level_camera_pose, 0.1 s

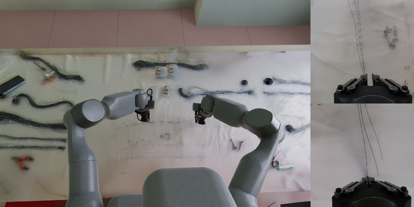R 296 1303 473, -1 100 0, 13 0 99, 0. L -18 1242 463, 20 98 -2, -9 0 -100, 13. Camera 1312, 2 91 42, 100 -2 0
R574826368499600500513500599000 L496811366520598498491500400013

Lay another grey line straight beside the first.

R575824367500600500513500599000
